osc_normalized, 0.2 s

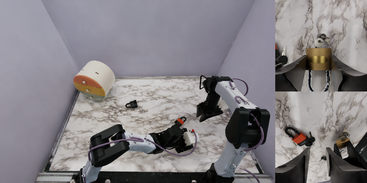R 300 -299 128, -19 -7 -98, -97 -14 19, 34. L 186 -205 61, 21 -87 -44, -98 -17 -13, 48. Camera -106 35 824, 66 3 -75, 1 -100 -3

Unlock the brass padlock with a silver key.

[0.007, -0.049, -0.019, 0.002, -0.003, 0.003, 0.29, -0.005, 0.027, -0.067, -0.002, 0.038, 0.004, 0.93]
